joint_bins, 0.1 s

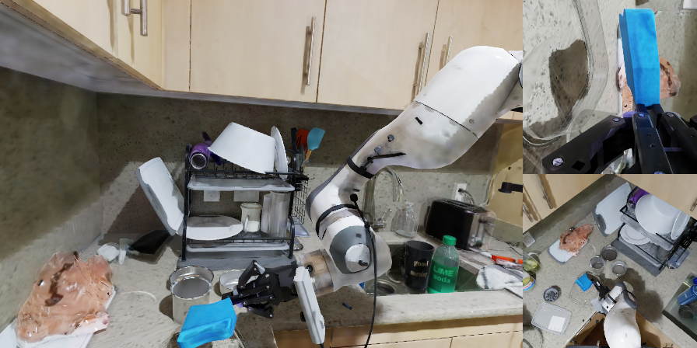R joints -40 7 40 -145 125 135 -69, 558 126 127, 69 63 -35, 26 23 94, 9. Camera 189 502 494, 62 -77 -17, -77 -63 6

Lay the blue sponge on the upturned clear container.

128 128 128 128 128 128 128 0
